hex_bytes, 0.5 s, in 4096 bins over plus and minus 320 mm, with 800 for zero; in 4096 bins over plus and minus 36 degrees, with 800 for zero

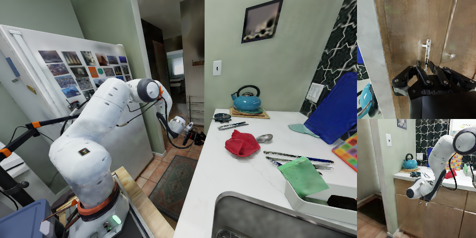R 178 540 683, 82 44 -37, -40 90 17, 35. Camera 396, -4 41 91, 100 10 0

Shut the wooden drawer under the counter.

80480B6778017F47FF3B7
